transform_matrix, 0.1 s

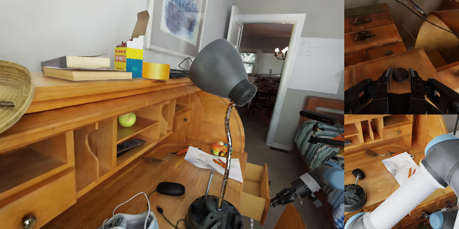R 280 -403 76, 66 24 -71, 0 95 32, 29. Camera 459 477 645, 38 -89 -26, -91 -41 10
matrix: -0.747 0.002 0.665 0.280 0.213 0.948 0.238 -0.403 -0.629 0.319 -0.708 0.076; gripper: 0.029

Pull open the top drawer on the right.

matrix: -0.748 0.000 0.663 0.223 0.212 0.948 0.239 -0.402 -0.629 0.319 -0.709 0.078; gripper: 0.000
